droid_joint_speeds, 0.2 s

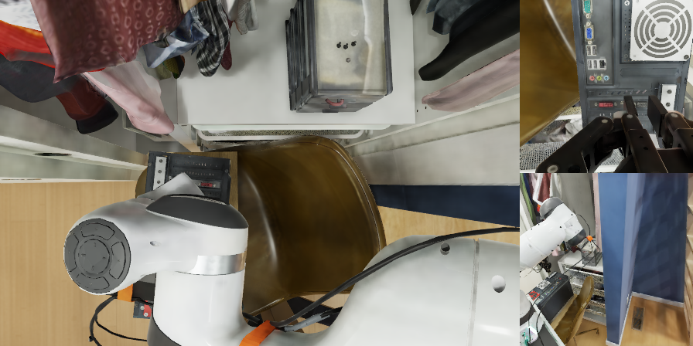R joints -21 61 71 -133 -83 118 91, 283 380 22, 6 -7 -100, -26 96 -8, 20. Camera 372 317 731, 5 -7 -100, 37 -93 8

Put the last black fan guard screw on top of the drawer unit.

[0.30, 0.21, -0.21, 0.17, -0.10, 0.06, 0.07, 0.78]
